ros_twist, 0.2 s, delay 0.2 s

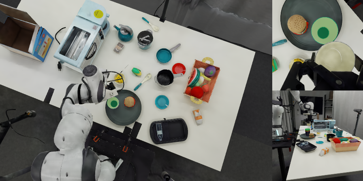R 432 127 172, -14 -13 -98, -70 72 0, 84. Camera 315 -120 1395, 16 6 -98, 34 -94 0

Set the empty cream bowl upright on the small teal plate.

twist: {linear: {x: 0.073, y: -0.265, z: -0.001}, angular: {x: 0.00, y: 0.00, z: 0.00}}
gripper: {position: 0.044}
